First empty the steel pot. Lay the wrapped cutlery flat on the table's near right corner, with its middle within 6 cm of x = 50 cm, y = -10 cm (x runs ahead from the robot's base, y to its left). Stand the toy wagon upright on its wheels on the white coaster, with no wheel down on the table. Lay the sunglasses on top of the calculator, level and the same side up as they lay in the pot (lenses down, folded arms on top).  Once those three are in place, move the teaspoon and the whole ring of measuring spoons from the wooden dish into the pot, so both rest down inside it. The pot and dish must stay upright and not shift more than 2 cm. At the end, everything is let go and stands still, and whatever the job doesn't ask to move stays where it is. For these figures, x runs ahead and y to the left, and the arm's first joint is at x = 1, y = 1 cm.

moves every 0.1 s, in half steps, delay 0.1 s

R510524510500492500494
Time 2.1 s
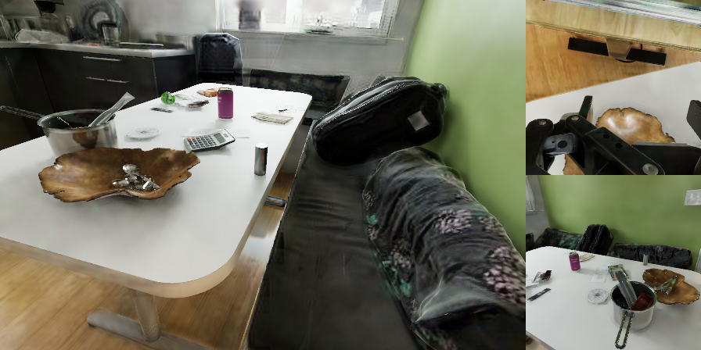C529 R401502336488595470415506552088e349407257

R518548520502482498494
R528574530502474498486
R534588534500468498491
R537592536500466498493
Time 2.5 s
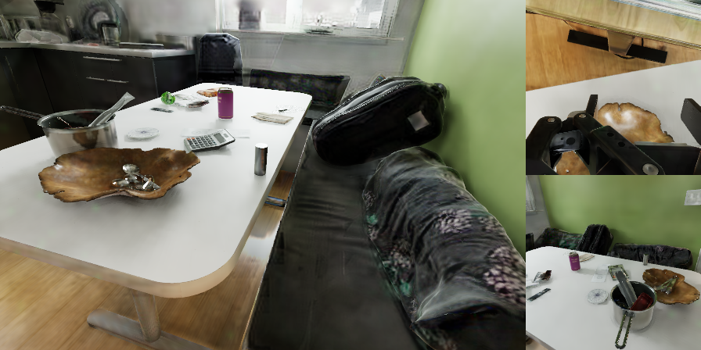C529 R404509340491595471410505544072e352406261

R529566526498474498500
R529564526501474496490
R532566531501472496490
R536576534503468496493
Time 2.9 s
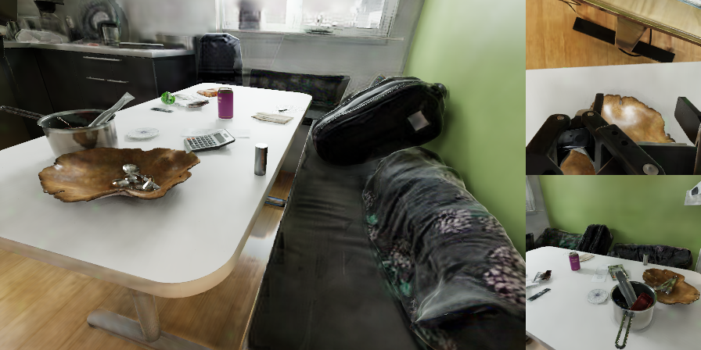C529 R408520344495595470405505532062e358404269

R527560526501474496500
R526564530501472496491
R527568538501468496491
R526570542503464496493
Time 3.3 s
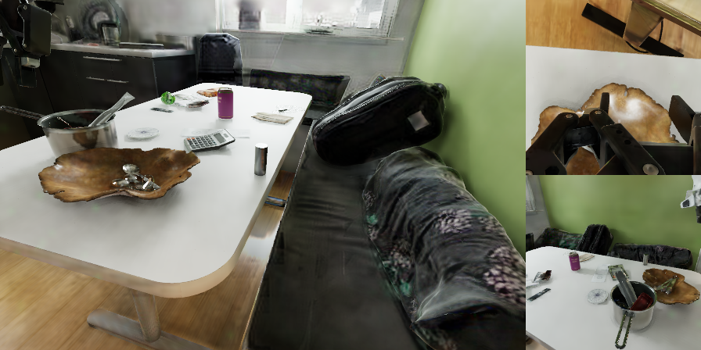C529 R411530348500596471402506519053e363403277

R518574551503460496493
R513576558503456496493
R508558551501464496495
R498552561501460496495
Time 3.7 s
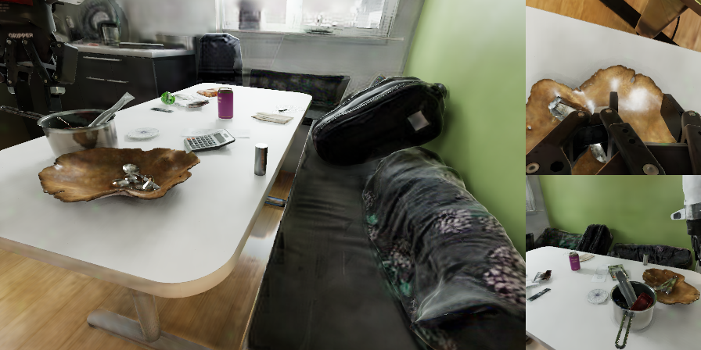C529 R413541355507596473400507501046e368404286

R493546572503456496494
R495532562502464498500
R486528569502462498500
R480524576503458496500
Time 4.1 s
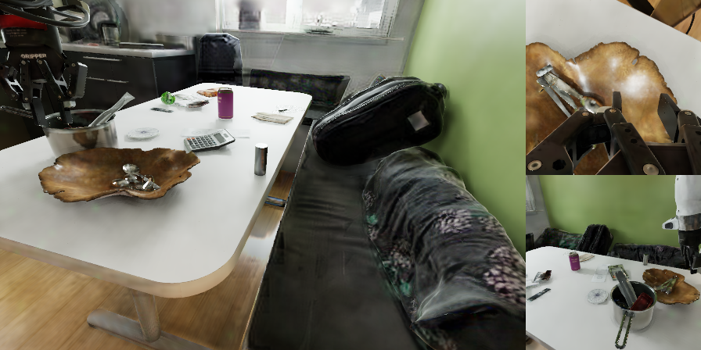C529 R410547364513596476402508480040e371405294

R485516564503466496500
R473512570503464496492
R468508575503462496492
R472504568503466496495
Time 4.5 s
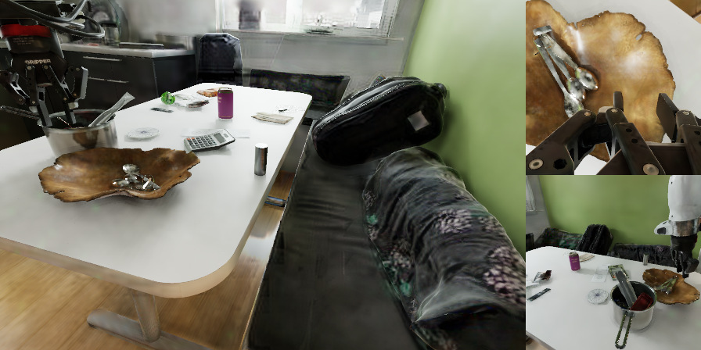C529 R405549372518596480408509463032e372406299

R464502574503464496500
R460500577504462499500
R462498574504464499500
R458498577505462497495
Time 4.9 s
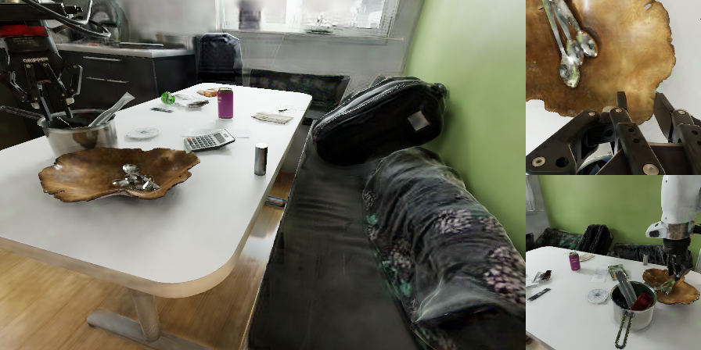C529 R398549382521597485415511448032e372407302

R455498581503460496495
R458498573503464496500
R455498579502464498500
R454498582505460497500
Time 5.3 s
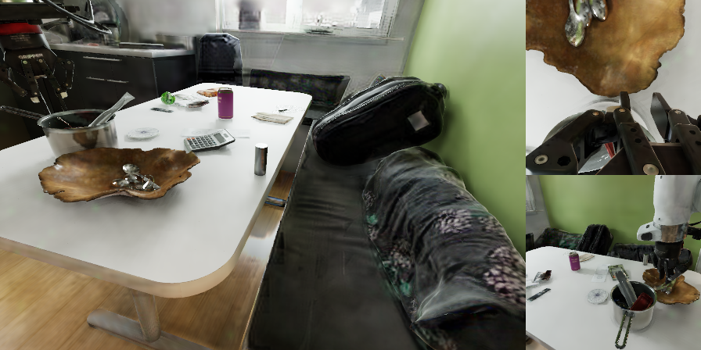C529 R391549390524596490425512435027e371408305

R460500575505464497500
R455500579505462497495
R452500582502460498495
R458498577502464498500
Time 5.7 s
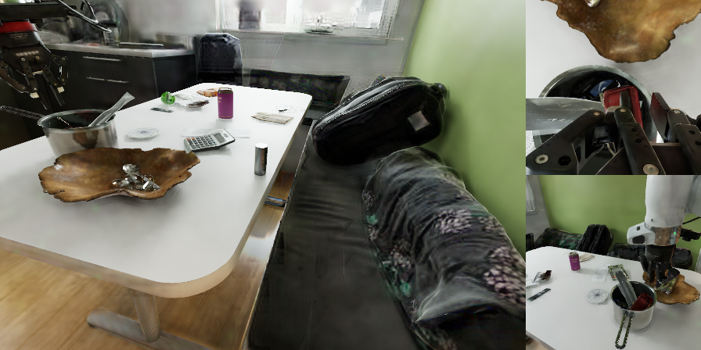C529 R383548399527596496438514423022e371410310

R465514572502468498500
R476526565502474498500
R484536556502476498500
R488534549502482498500
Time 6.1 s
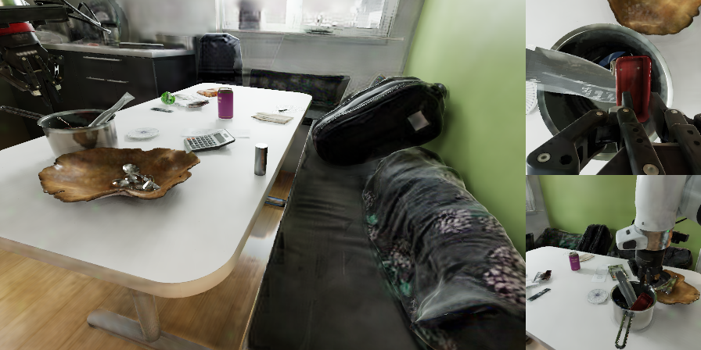C529 R378551407527596501450515415022e372413315

R497532536502486498500
R502526529502492498500
R508522522
R510520520
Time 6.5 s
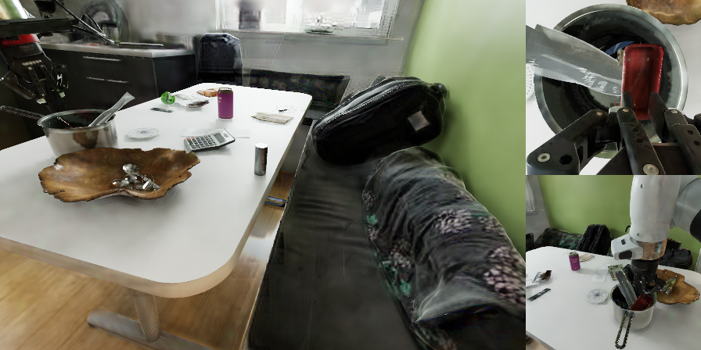C529 R377555409527596502453515413022e373415319

R510518518
R510518518
R509518518
R507514518
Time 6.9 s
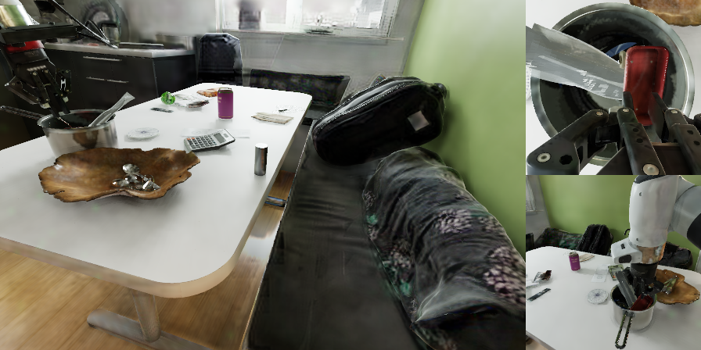C529 R379558410527596502454514412022e374417321

R505508517
R503504517
R503500517
R503500517
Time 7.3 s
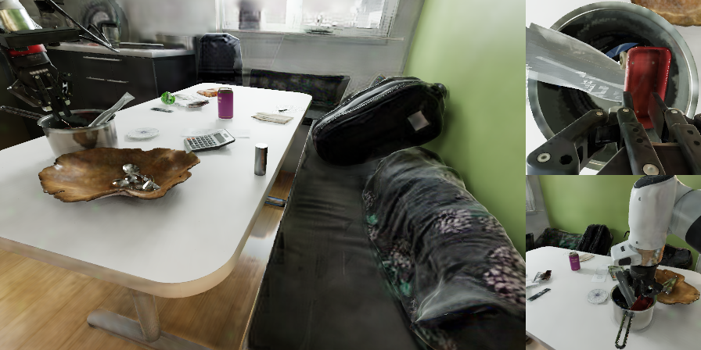C529 R379559410527596502454515412022e374417322

R503500513
R502500509
R501502504
hold
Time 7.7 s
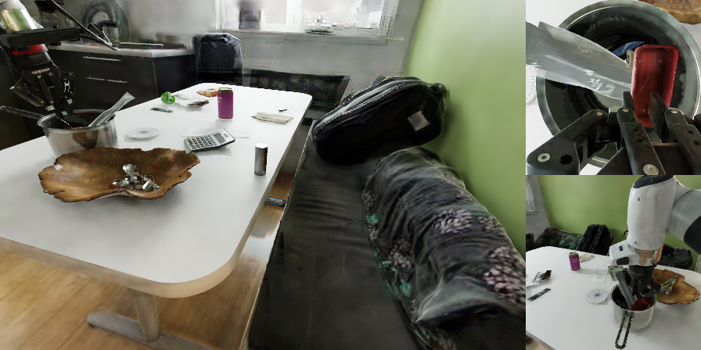C529 R379559412528596503454516413022e374418322

hold
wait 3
R506512499
R510524500500498502500
R510526500
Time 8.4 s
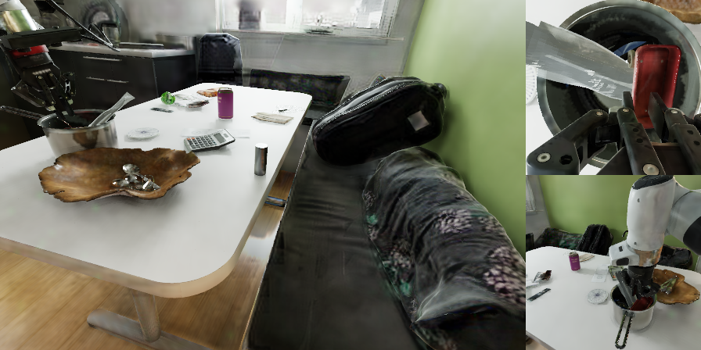C529 R380560412528596503454516413022e375418323

R508528500
R508526502
R507524504
R505516503
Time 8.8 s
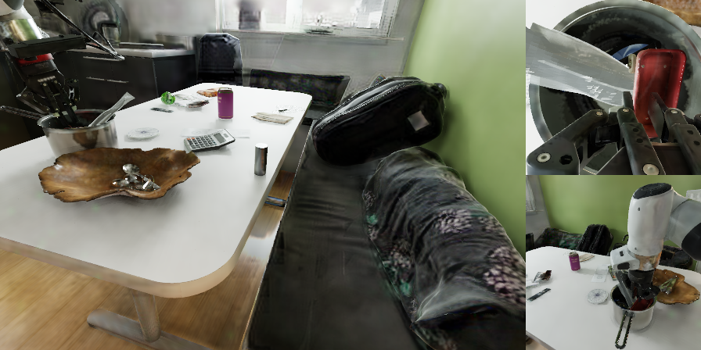C529 R381564412527596503455516412022e376420325

R504516503
R504516503
R505518503
R505518503
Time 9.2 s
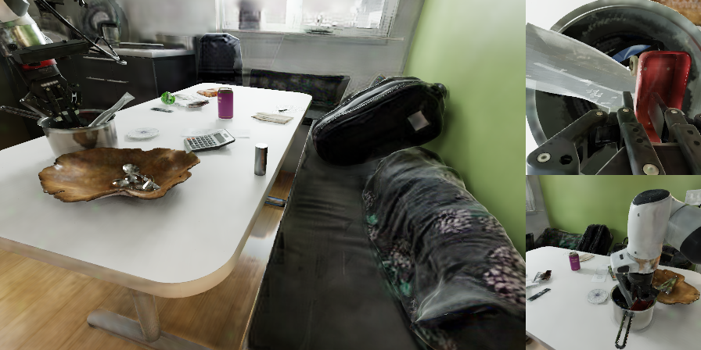C529 R382567412527596503455516412022e376421327

R504512503
R502506502
hold
hold
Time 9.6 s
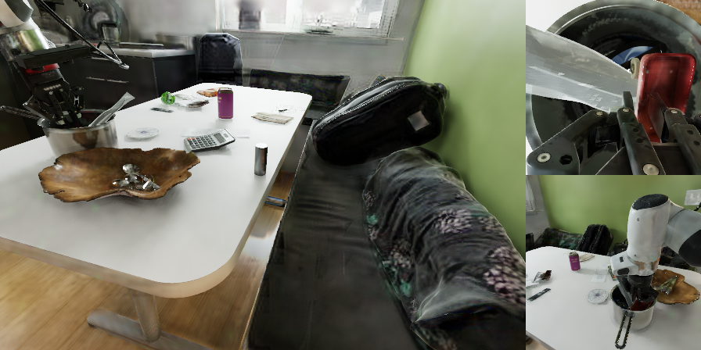C529 R382568412527596503455516412022e377422328

R500500502502500500478
R500500500500500500478
R500500498500500500481
R500500498500500500491
